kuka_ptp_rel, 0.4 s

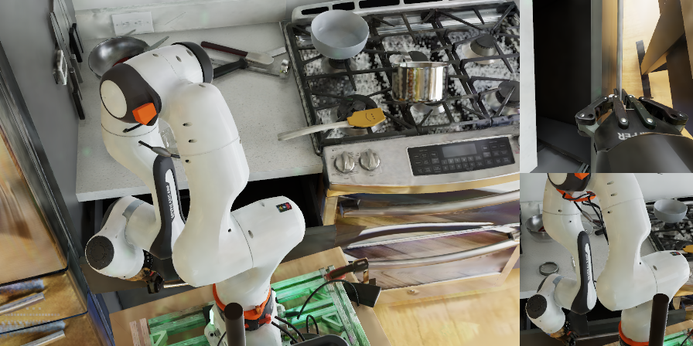R joints 9 36 26 -152 -103 137 56, 250 141 -81, 29 -36 -89, -92 14 -36, 13. Camera -626 161 1381, 59 -19 -78, -30 -95 0

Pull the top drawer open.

PTP_REL {A1 0.43, A2 -0.07, A3 -0.44, A4 0.10, A5 -0.08, A6 0.26, A7 0.11}
GRIP(28.9)
